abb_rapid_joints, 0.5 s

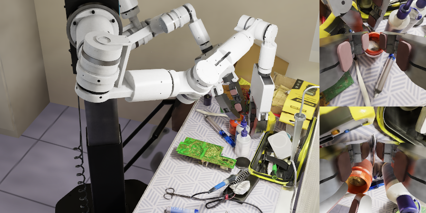R joints 165 -109 28 30 56 -93 -132, 592 -120 14, -1 2 -100, -9 -100 -2, 28. L joints -112 -104 157 -102 -1 91 -27, 533 -82 81, 40 -41 -82, -72 -70 0, 35. Torso joints 362. Base. Camera 3 -1627 1310, 11 80 -60, 99 -14 0
T_ROB_R: MoveAbsJ [165.2,-109.5,28.4,30.1,55.7,-93.2,-132.1], vmax, fine, tool0;
T_ROB_R: g_MoveTo 28.1;
T_ROB_L: MoveAbsJ [-112.0,-104.0,156.5,-102.1,-1.0,90.8,-27.1], vmax, fine, tool0;
T_ROB_L: g_MoveTo 34.8;
Set_torso [361.9];
Set_base [0.0,0.0,0.0];

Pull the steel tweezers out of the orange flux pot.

T_ROB_R: MoveAbsJ [165.1,-111.9,34.7,26.2,50.2,-94.5,-134.4], vmax, fine, tool0;
T_ROB_L: g_MoveTo 34.2;
Set_base [-0.1,0.0,0.0];
